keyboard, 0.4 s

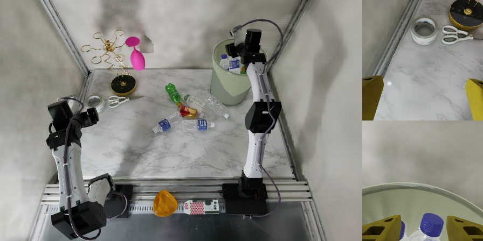R 266 665 825, -19 40 89, 91 -27 32, 41. L -413 713 435, -24 63 74, 95 0 30, 81. Camera 965, 1 87 50, 100 -1 0

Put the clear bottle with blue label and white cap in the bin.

R> d4 r16 s47 k5 e4 j3
